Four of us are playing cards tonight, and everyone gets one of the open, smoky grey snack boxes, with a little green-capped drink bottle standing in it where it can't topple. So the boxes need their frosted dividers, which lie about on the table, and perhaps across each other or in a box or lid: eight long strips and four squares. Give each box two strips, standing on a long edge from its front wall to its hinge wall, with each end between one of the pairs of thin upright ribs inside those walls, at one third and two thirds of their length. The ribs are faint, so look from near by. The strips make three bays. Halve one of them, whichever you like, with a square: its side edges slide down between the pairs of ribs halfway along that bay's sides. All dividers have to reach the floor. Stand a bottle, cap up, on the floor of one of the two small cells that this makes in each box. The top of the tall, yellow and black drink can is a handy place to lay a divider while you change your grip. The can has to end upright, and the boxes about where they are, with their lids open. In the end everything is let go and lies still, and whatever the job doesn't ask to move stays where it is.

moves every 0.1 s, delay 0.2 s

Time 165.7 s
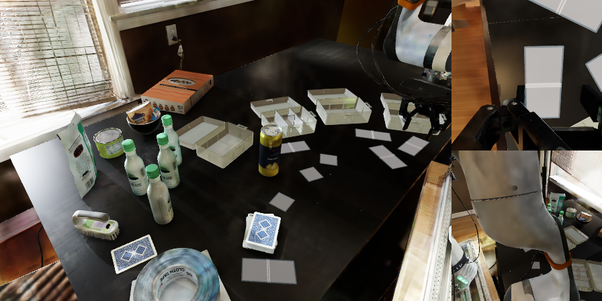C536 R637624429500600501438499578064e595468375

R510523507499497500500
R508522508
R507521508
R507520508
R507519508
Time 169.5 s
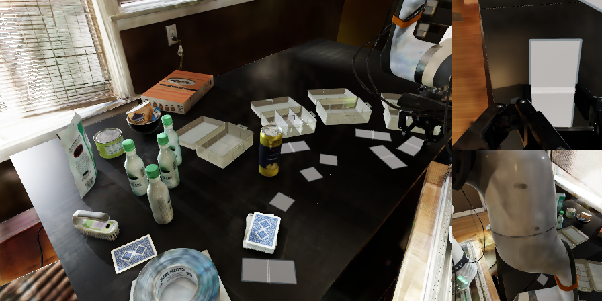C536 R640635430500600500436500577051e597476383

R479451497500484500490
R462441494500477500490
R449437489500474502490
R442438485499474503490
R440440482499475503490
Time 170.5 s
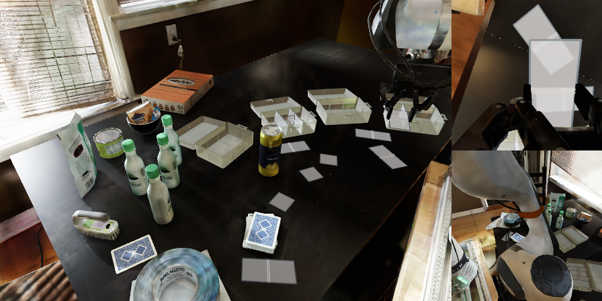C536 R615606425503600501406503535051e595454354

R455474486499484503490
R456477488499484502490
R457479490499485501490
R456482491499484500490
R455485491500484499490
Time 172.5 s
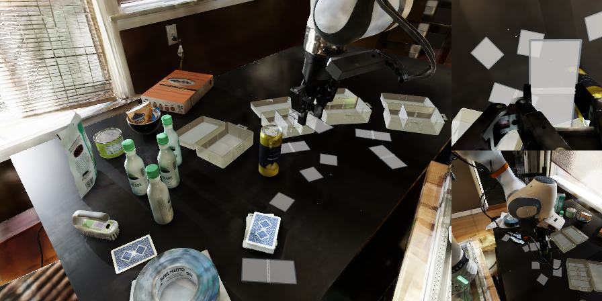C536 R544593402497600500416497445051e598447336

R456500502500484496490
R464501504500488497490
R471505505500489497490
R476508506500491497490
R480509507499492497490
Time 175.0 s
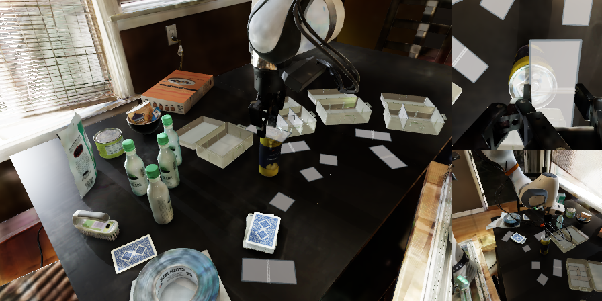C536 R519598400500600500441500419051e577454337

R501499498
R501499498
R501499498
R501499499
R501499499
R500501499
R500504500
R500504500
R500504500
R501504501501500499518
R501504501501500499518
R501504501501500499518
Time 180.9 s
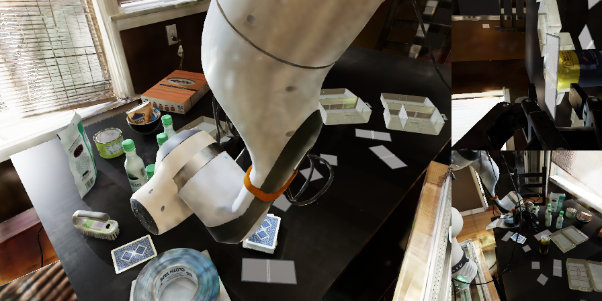C536 R513595391557514581491599489041e539490302

R501501498
R501501497
R500501498
R500501498
hold
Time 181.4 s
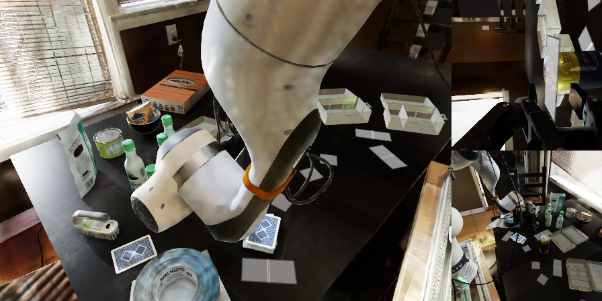C536 R514596392558515580491599488041e539490303

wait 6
R506502507
R512503514
R515504518
R515505520
R510504516
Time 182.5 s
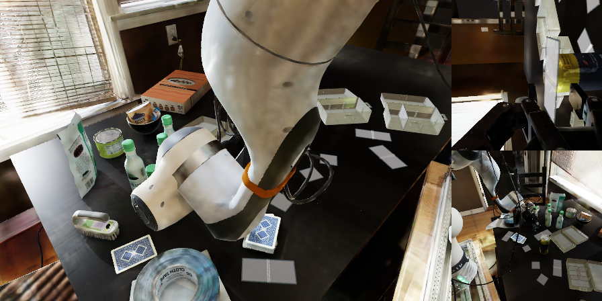C536 R515596392559515579491599488041e539490303

R505502513501496501500
R501500510501496501460
R499500508502495501460
R498499508502495501461
R498499508502495501471
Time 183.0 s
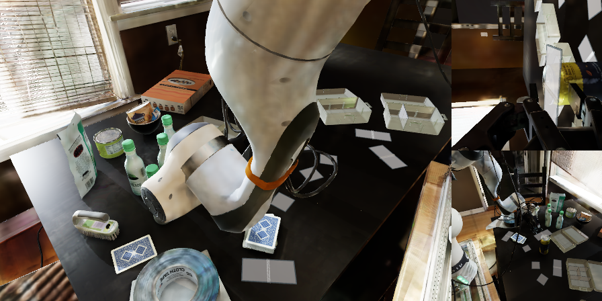C536 R519597395561515578492599487034e538490305

R498499508502495501481
R499499506502496501491
R499499503501497501495
R499499500501498501495
R499499499500499501495
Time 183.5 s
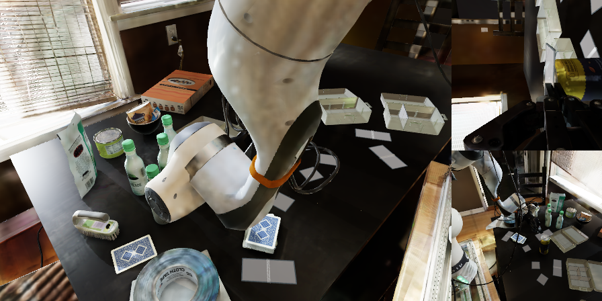C536 R518597397559515580492599487005e538490305

hold
hold
hold
hold
R500494500
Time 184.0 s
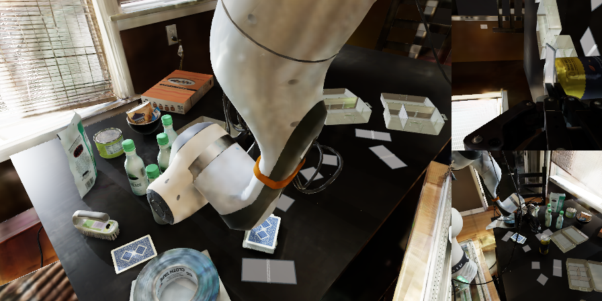C536 R518597397557515581491599488005e539490304

R500488500
R513483505497503502495
R526479510493505504495
R531479512492506505495
R538484514489506506495
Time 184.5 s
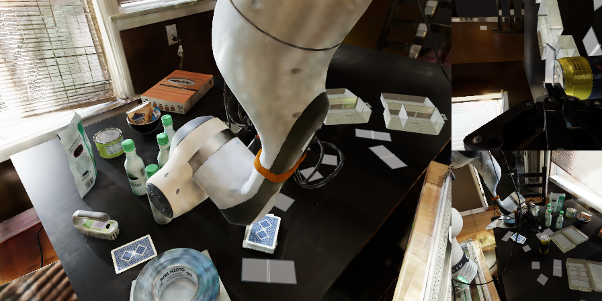C536 R519595398558516580490599487005e540487305

R542489515488506507495
R546492516487506508495
R537495513489505506495
R537495513489505507495
R537495513489505507495
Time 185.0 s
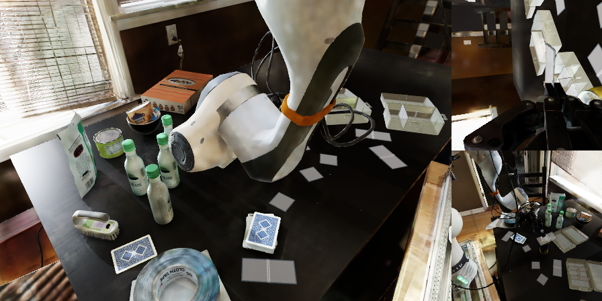C536 R533589404562528573480596479005e548474311

R541494516489506508495
R534494513491505506495
R535494514490505507495
R536494515490505508495
R540494518489505509495
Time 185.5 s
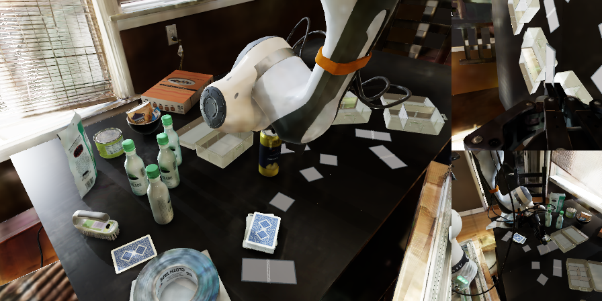C536 R547588410563541566470591472005e557464319

R533494515491505507495
R534494516490505508495
R534494517490505508495
R539495520490505509495
R532495517492504508495
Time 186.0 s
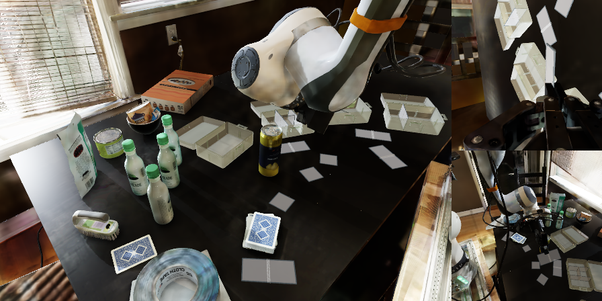C536 R560588415563553557460585466005e568457327

R534495518492505508495
R535494518492505509495
R539494521491505509495
R533494519493504508495
R535494520493504508495
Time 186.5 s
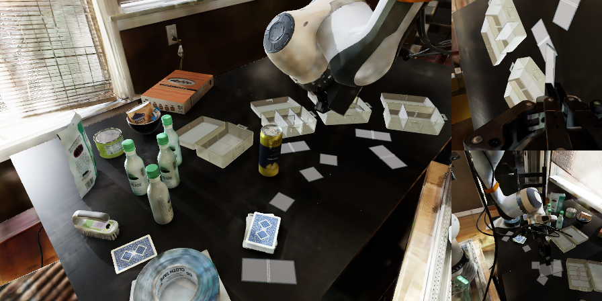C536 R574588420561564547449577462005e580452333

R536494521493504509495
R539494523493505509495
R534494522494504508495
R531494521495504507495
R527494519496503506495
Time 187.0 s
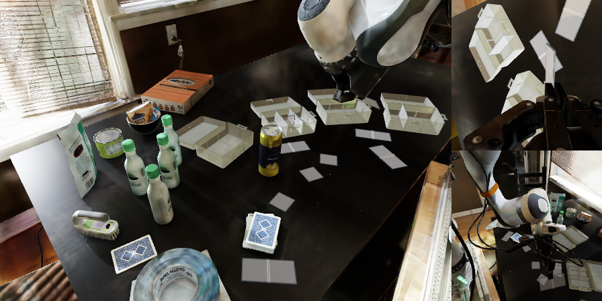C536 R587588426556574537438567459005e592449338

R525494518497502505495
R522494517497502504495
R520494516497502503495
R517494515497501502495
R515494514498502502495
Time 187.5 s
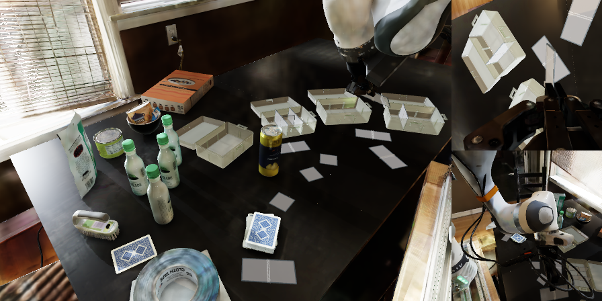C536 R596588430551580531431560459005e599448340

R514494513498502502495
R514494513498502502495
R514494513498502502495
R512494512498502501495
R509494511
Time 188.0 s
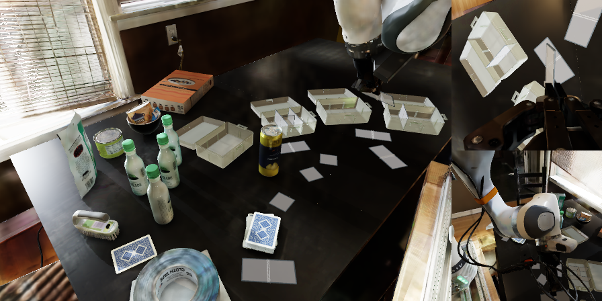C536 R599588431548582530429557459005e600448340

R507494511
R506494511
R506494511
R506493511
R506493511
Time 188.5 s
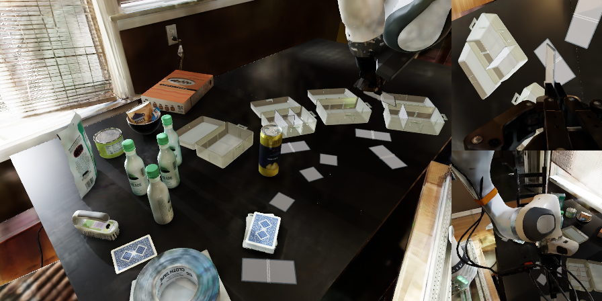C536 R601588432547583528428555459005e601448340

R504494510
R503497506
R502499503
hold
hold
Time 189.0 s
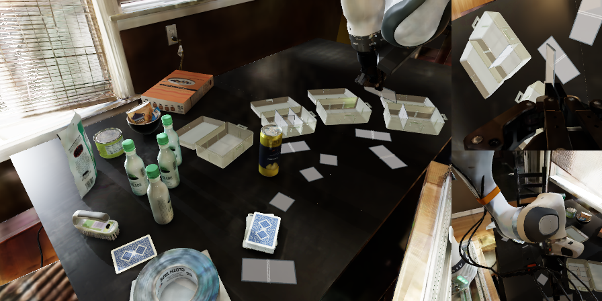C536 R602586434547584527427554459005e601448341

hold
hold
R498500499
R497500499
R497500499
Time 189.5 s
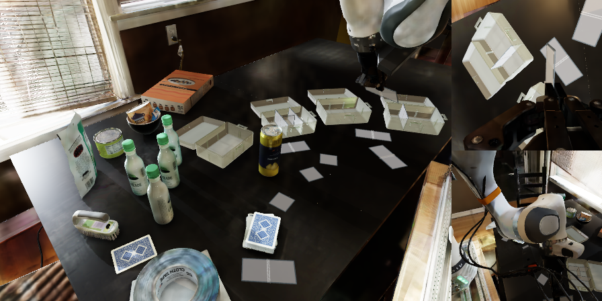C536 R603587435548583527428556459005e600448341

R498499499
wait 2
R501499500e501500500
R505499502499502500495e499500501
R511498504498504500495e497501502
R519497508496505499495e493502504
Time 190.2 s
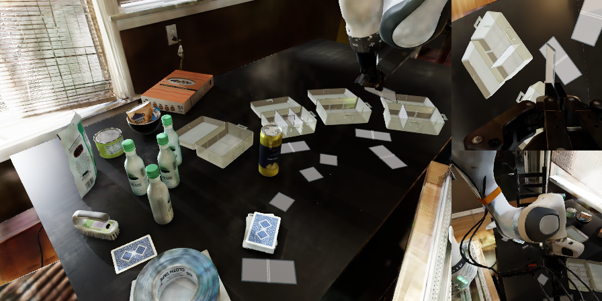C536 R602587435548583527428555459005e600448341

R528496511494506499495e489504507
R534495514493507499495e485505510
R539496516492508499495e482507514
R543497518491509499495e480509517
R546498518490509500495e479511522
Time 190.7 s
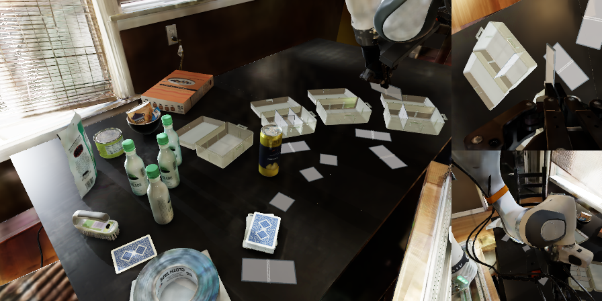C536 R608586437548585519423552462005e598449343

R547501519490509502495e479514526
R548504519490509504495e479516529
R548507519491508506495e481519533
R547510519491508507495e483521537
R546513520492507509495e487523540
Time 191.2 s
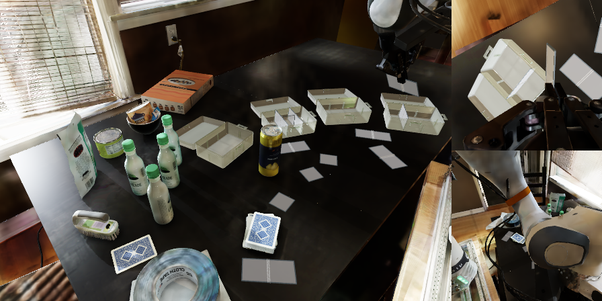C536 R622585442544590503416543468005e592452349

R545517521493506510495e491526542
R545520521495505511495e495528544
R544523521496504512495e499529544
R543525521498503513495e503530544
R542526521500502513495e508530543
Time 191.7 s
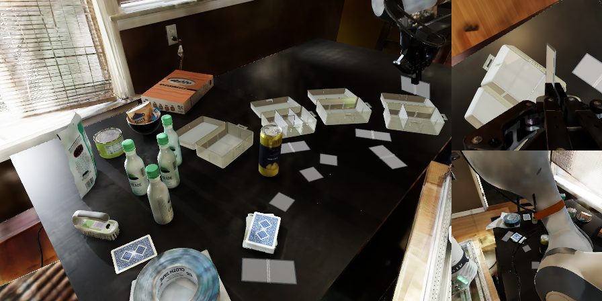C536 R637590449529595493407527474005e589459361

R540527521501502512495e511530541
R539527520502501512495e514529538
R536526520503501511495e516528534
R534524518504500510495e517526531
R532522516505500508495e517523526
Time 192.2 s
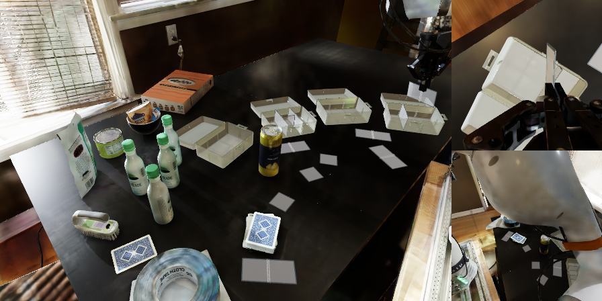C536 R648599455511599493403510478005e592468374

R528518514504500507495e516520522
R524514511504500505495e514516517
R519509509502500503495e512512512
R515505506e509508508
R512502504
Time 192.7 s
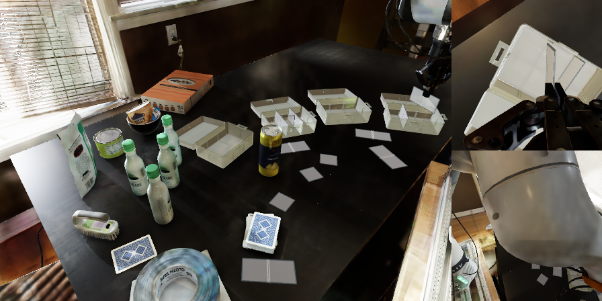C536 R656607459501600499402501479005e596475382

R510501503
R511501502
R511501501
R511501500
R508500500
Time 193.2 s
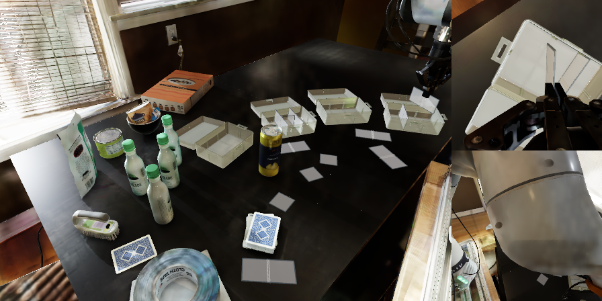C536 R657607460501600499402500479005e596476383

R503500500
hold
R498500501
R498500500
hold
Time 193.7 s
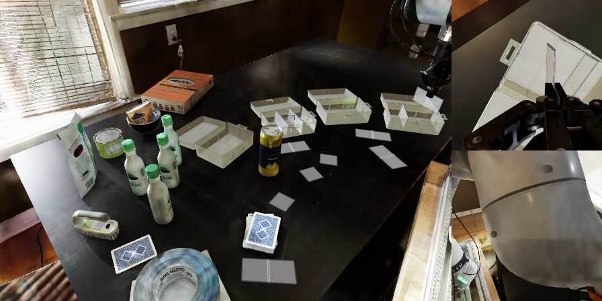C536 R659608460500600499402500479005e598477384

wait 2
R500502497
R500504495
R500506493
R500507491
R500509491
R500510493
R501507495
